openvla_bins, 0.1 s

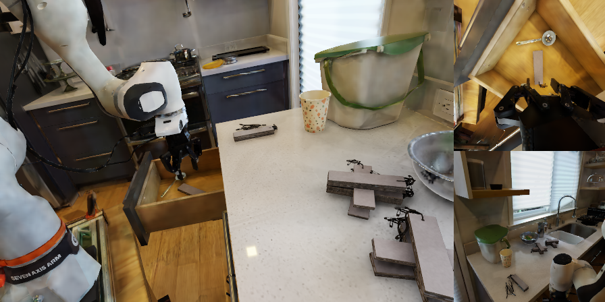R -125 68 786, 16 86 48, 68 -45 58, 59. Camera 369, -17 -85 -49

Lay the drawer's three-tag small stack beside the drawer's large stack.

128 130 129 129 129 128 169
